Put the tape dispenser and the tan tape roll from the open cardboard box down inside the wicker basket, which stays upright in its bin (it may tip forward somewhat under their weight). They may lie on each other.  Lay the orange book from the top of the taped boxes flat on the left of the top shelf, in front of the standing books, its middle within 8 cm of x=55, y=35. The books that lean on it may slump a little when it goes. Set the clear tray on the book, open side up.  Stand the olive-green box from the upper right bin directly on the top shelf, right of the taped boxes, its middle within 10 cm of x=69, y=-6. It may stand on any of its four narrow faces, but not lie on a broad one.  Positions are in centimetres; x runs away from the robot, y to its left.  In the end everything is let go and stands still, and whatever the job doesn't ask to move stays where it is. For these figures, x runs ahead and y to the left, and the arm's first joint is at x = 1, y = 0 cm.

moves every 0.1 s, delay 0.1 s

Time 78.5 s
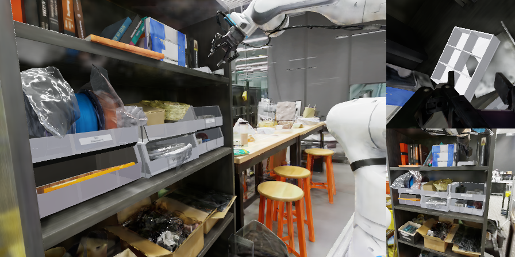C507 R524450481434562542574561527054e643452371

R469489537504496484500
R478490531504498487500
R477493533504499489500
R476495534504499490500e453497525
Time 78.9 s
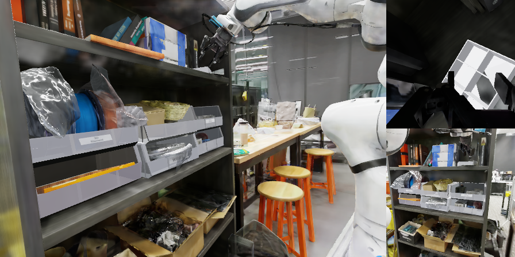C507 R515449488439569538579551534054e629448380

R475499537503499491500e453503531
R472501538503499492500
R477503535503500494500
R483505532503501495500
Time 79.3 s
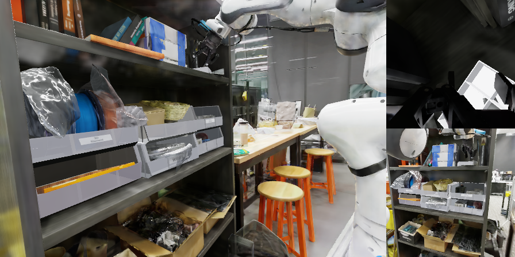C507 R505451497442573537581545538054e616448388

R490507527503502496500
R495509523503503497500e489513520
R498509518502503498500e497513517
R499509514
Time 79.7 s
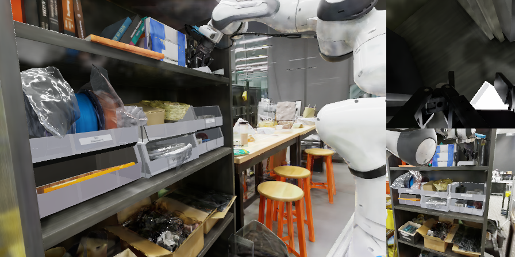C507 R500455503446575538583540540054e609451394

R500506508500503502500
R501503503500503502500
R501500497500503502500
R500499491501503501500
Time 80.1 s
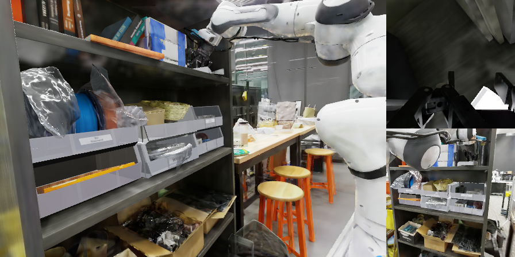C507 R499457504446575537583539540054e609453396

R501499492501504501500
R504500492501504501500e516501498
R506500493501504501500e517501498
R506501492501504501500
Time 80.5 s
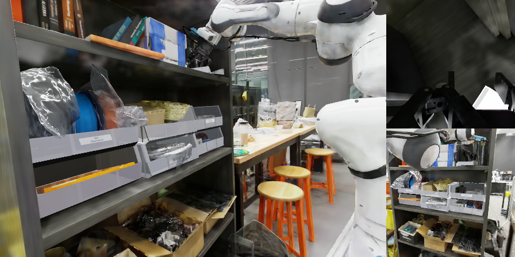C507 R498457501446575537582540540054e610452395

R506501493501503501500
R507501493501503501500
R506501493501504501500
R505501493501504501500
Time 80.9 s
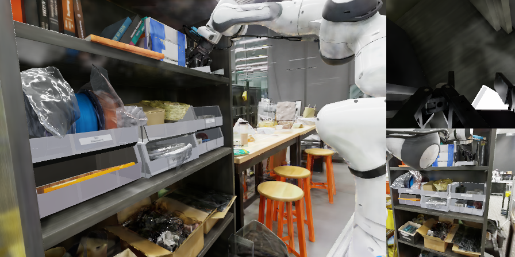C507 R498457499446575537583539540054e612452395

R505501496501504501500
R504501499501504501500e511502499
R505501501501504502500e510502500
R504501501501503502500
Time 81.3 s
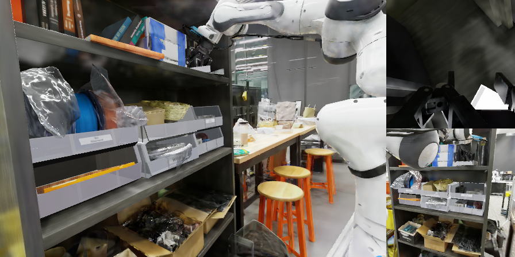C507 R499457497446576537583539540054e613452394

R504500501501503502500
R503500501501502502500
hold
hold
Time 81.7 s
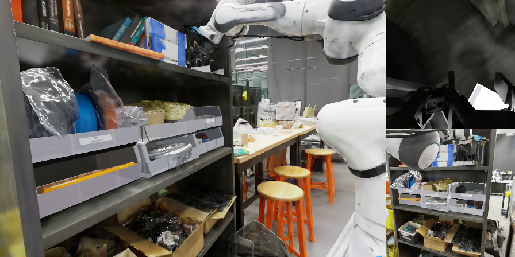C507 R500457497447575538583540538054e615452394

hold
hold
hold
hold
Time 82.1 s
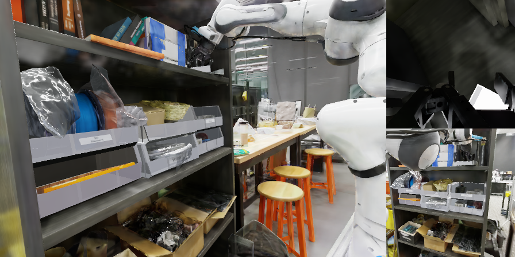C507 R500457497446574539583541538054e616453394

hold
R501499496
R501499493499499500500
R501499487498497501500
R502499484497496501500
R502500481496495502500
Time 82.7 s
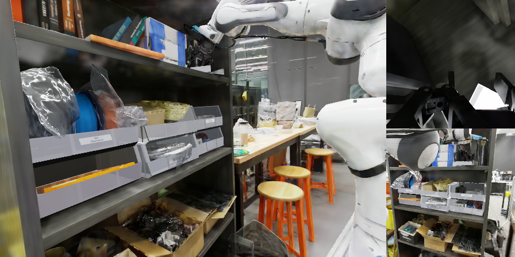C507 R500456496445574539582541539054e617452394

R502502479496495502500
R502503480495495501500
R502503481495495501500
R502497486496496502500e508505503
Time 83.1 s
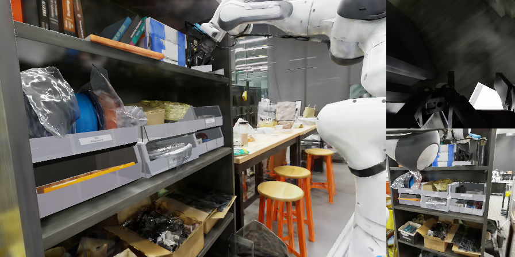C507 R500455492442573536580543541054e620453393

R503492489496498502500e506505504
R506482491495500505500
R509474492495503507500
R515475486495507510500
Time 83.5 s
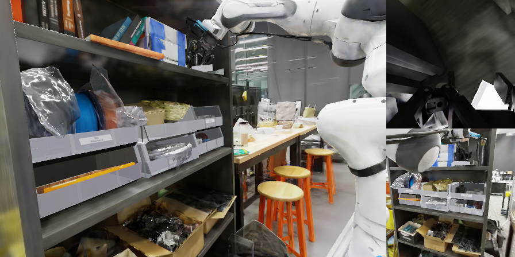C507 R500452489438571534578548541054e623454393

R518477479495511513500
R520485470495514516500
R520494464495516517500
R521501460496516518500
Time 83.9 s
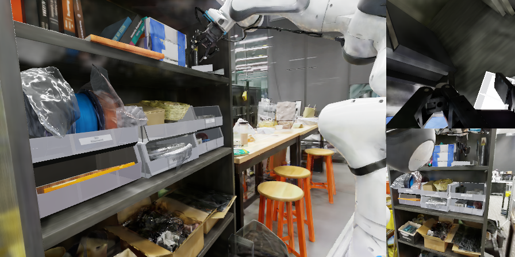C507 R505442484433563539574560530054e631453388

R521504459496517518500
R523506458496516519500
R524507459495516519500
R530511461495514520500
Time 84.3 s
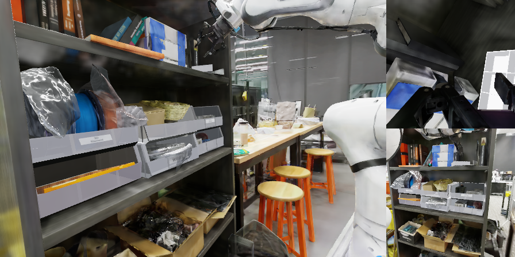C507 R511439473430550550565575516054e643453375

R534515463496513520500
R530516473496509515500
R532518474496508515500
R534518474496507516500
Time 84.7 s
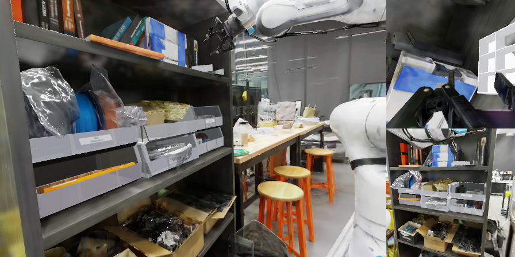C507 R519440463428538558550586506054e653455360

R530516478497507514500
R530522479496506516500
R529527480495505519500
R521535487493503520500
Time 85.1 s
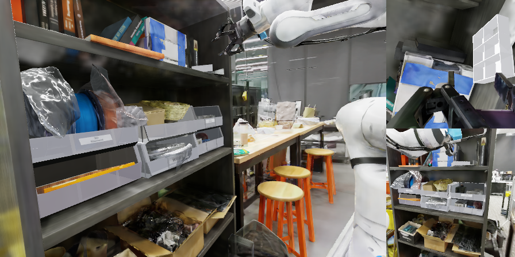C507 R528442456426526562535594502054e659459349

R514540493492501519500
R508538500492499515500
R502533506494499512500
R498528511496500509500
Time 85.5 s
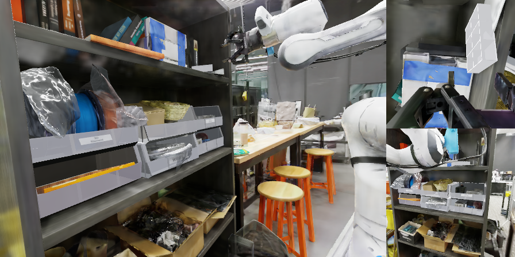C507 R532450451422514561516599497054e660460342

R497524514497501506500
R497523517498502503500
R499518517498502501500
R499516518498503501500
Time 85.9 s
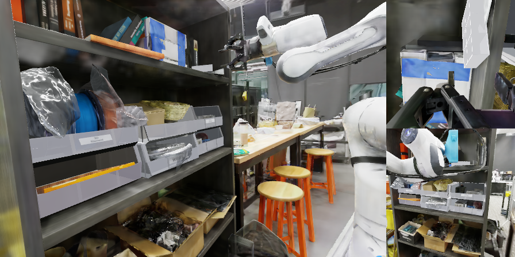C507 R530455450419509558508600496054e657457342

R499514518499503501500
R498514519499503501500
R498516520499503500500
R499514520498503500500
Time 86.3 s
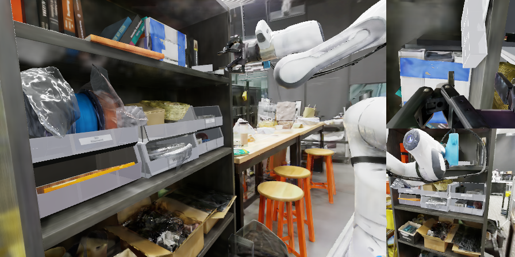C507 R528457451419506558506600497054e653454343

R501512519498503500500
R504509518498504499500
R505507517498504499500
R505506516498504499500e495496504
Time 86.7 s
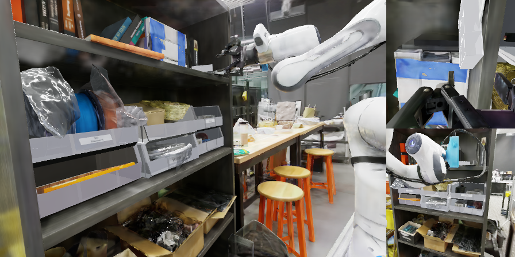C507 R527459452419506558505600497054e650451344

R505505515499503499500e496497504
R503505512
R501505508
R501502506
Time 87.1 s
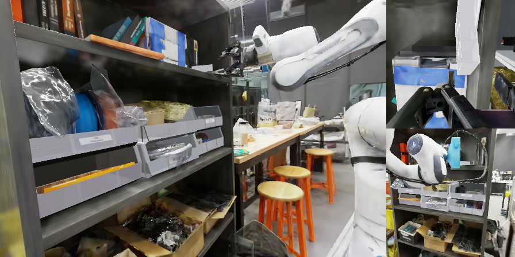C507 R528460454420507560505600495054e649451344

R501499504
R500497502
R499496501
R499497500
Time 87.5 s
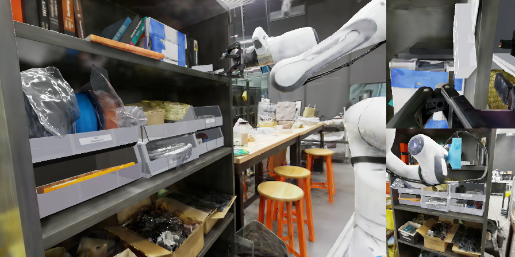C507 R529461456421507560506600496054e649450344

R498498500
R498499499
R498500499
hold
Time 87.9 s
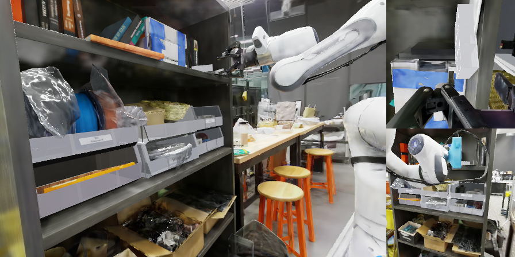C507 R529460456421507560506600496054e649450344

hold
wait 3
R497500505
R494499510
R489499516
